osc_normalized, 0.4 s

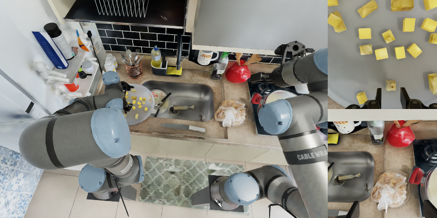R 377 -363 431, 50 1 -87, -1 -100 -2, 88. L 404 285 57, 0 0 -100, -14 -99 0, 30. Camera -99 10 970, 51 3 -86, 7 -100 1

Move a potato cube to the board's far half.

[0.000, 0.000, 0.000, 0.000, 0.000, 0.000, -1.00, 0.001, 0.005, -0.043, 0.000, 0.000, 0.000, 0.33]
